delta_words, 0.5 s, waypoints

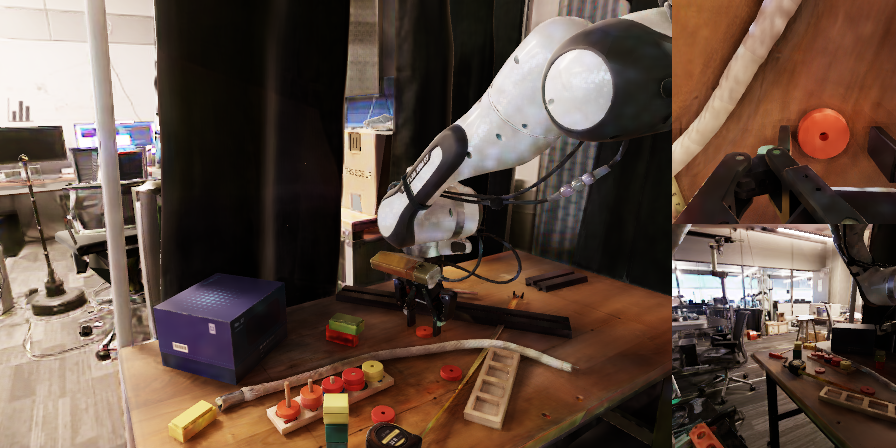R 172 447 841, 0 100 -1, -69 1 72, 56. Camera 461, -1 25 97, 100 3 0

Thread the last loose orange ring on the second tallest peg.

R right 2 down 1 near 3 tipaway 0 close 1
